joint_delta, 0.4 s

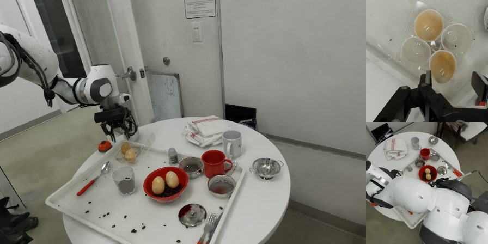R joints 23 60 -5 -70 6 130 -25, 698 257 104, -1 0 -100, -67 74 1, 54. Camera 154 -534 620, 70 54 -46, 55 -82 -13

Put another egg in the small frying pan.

R501500496500500500502499
